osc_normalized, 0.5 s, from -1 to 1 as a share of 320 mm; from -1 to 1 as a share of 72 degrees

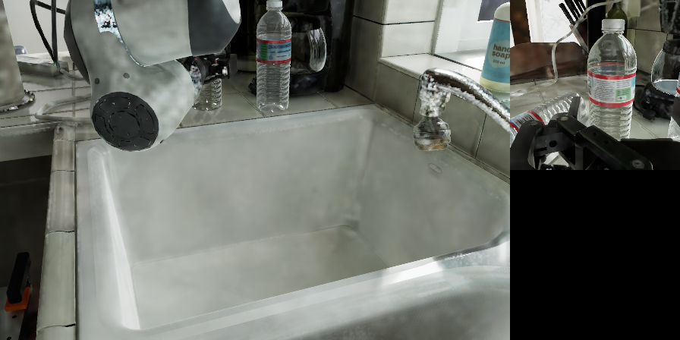R 363 464 121, 35 94 -4, 94 -35 -1, 88. Camera 251 -317 309, 23 86 -46, 96 -26 0

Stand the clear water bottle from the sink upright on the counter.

[-0.001, 0.002, 0.000, 0.000, 0.000, 0.000, -1.00]
